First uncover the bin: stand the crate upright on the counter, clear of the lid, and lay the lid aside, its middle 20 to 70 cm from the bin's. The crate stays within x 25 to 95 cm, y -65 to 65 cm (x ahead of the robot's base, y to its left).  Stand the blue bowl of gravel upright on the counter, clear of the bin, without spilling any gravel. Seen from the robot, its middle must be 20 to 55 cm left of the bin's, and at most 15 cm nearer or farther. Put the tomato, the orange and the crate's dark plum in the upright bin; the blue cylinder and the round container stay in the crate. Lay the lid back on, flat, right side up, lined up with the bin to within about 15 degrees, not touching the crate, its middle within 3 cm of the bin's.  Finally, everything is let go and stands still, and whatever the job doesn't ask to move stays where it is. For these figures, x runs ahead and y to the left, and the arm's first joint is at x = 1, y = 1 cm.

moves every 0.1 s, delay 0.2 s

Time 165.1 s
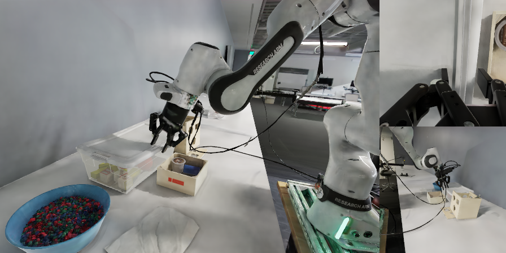C517 R473563395464592514585538464042e598448377

hold
hold
hold
hold
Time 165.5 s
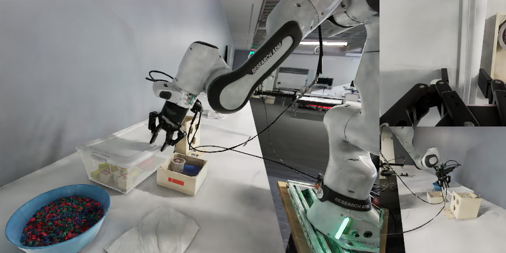C517 R472562396464592514585539464042e599448377

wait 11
R505490499
R508481499501501499500
R510465505505502496517
R511451510508504494517
R508444515511506493529
R506444517512506493520
R504457514510506494518
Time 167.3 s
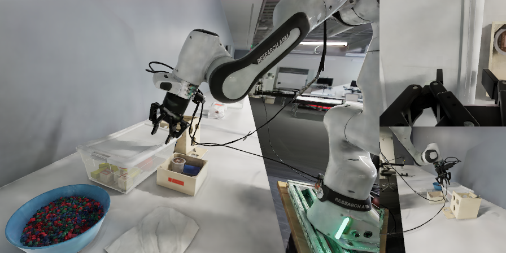C517 R474553398468593520586537464058e603447376

R502470511507505495510
R500486506504503497500
R499496502502501498500
hold
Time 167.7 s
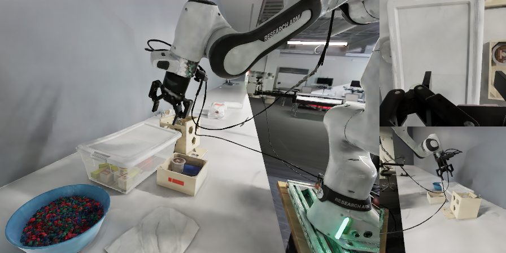C517 R476539403474592531586536464080e608446376

R500503499
R499503498
R499503498
R499502498
R498502499
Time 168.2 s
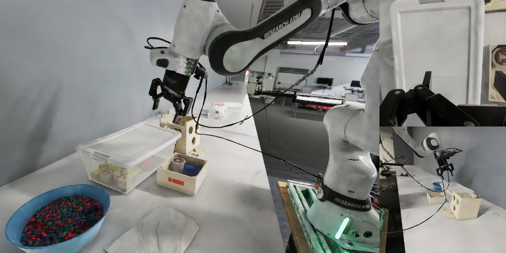C517 R476538404475591532586536464080e608446376

R498502501
R498502501
R498501501
hold
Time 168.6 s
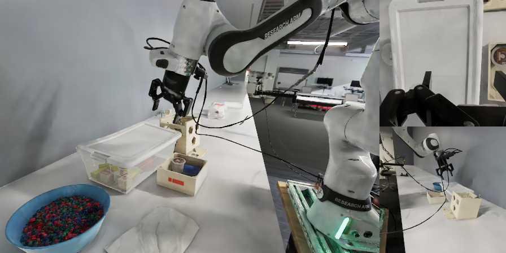C517 R476539403476592532586536464080e608446375

hold
hold
hold
hold
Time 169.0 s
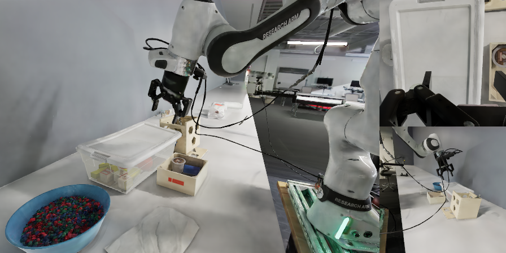C517 R476539403476592532586535464080e607446376

hold
hold
hold
hold
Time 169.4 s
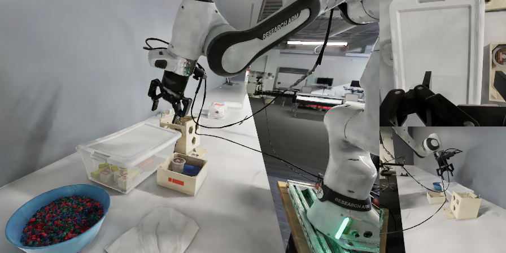C517 R476539403476592532586535464080e607446376

hold
hold
hold
hold
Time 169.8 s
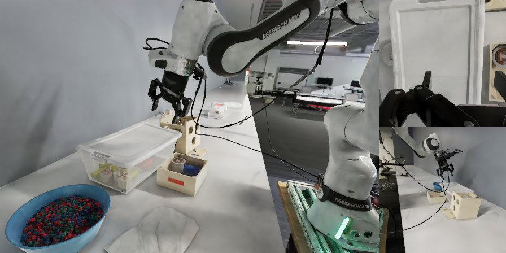C517 R476539403476592532586536464080e607446376

hold
hold
hold
hold
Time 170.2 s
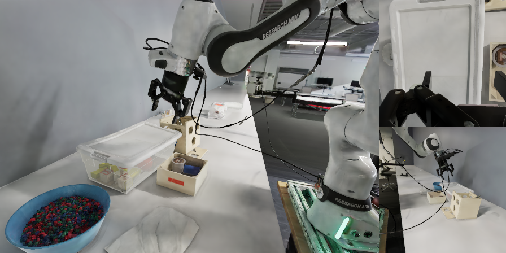C517 R476539403476592532586536464080e607446376

done
